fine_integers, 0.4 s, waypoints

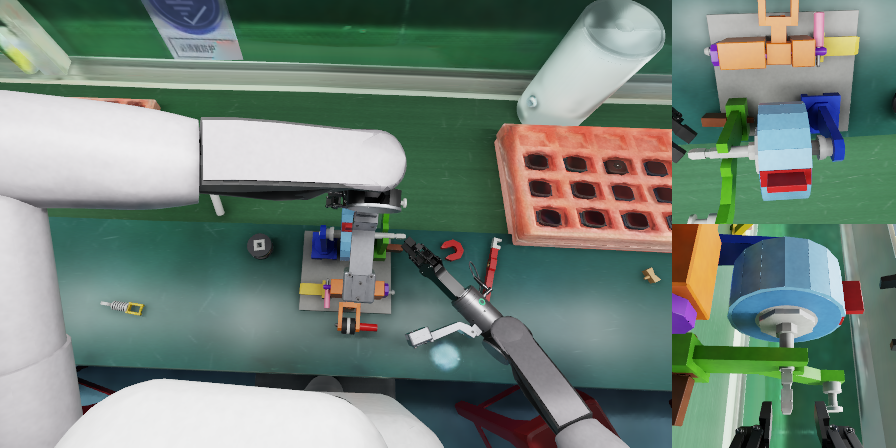R 348 -179 125, 72 70 1, 0 -1 100, 32. L 388 -61 244, 27 1 -96, 2 100 1, 70. Camera 142 -32 841, 33 1 -94, 4 -100 0
34813,-17910,12550,7420,17399,17581,3205,38793,-6117,24404,294,28692,158,6951

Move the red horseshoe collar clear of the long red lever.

33498,-19227,16179,7382,17575,17582,7040,38861,-6093,24442,278,28717,200,7032
